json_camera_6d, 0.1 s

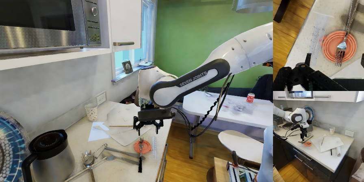R 59 221 688, 2 93 36, -99 6 -10, 88. Camera 554, 1 -93 -36
{"arm": {"position": [0.059, 0.221, 0.688], "rotation": [0.112, 0.357, -0.927, -0.993, 0.061, -0.097], "gripper": 0.088}}

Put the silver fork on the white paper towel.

{"arm": {"position": [0.033, 0.246, 0.685], "rotation": [-0.075, 0.356, -0.931, -0.997, -0.032, 0.068], "gripper": 0.088}}
